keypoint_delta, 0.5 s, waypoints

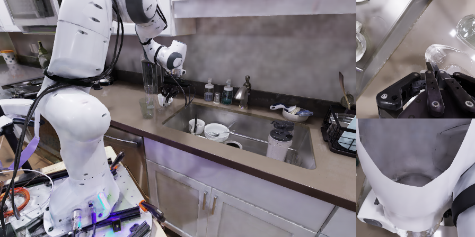R -74 405 986, -24 97 9, -96 -23 -17, 5. Camera 486, 0 47 88, 100 1 0

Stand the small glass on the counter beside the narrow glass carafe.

R502516510498500501507503503
